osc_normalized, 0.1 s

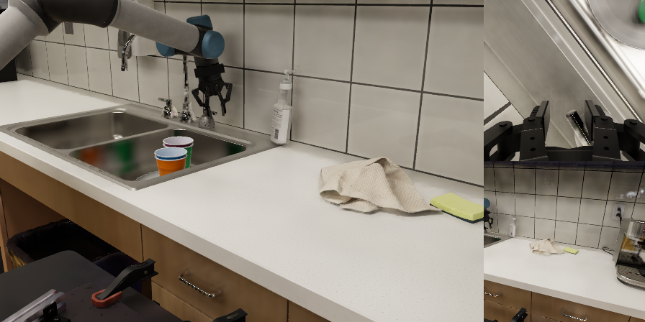R 843 94 68, 13 -11 -99, -78 61 -17, 34. Camera -258 -1106 429, 68 67 -31, 70 -71 0

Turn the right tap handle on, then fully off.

[-0.030, 0.014, 0.054, 0.000, 0.000, 0.000, 0.20]
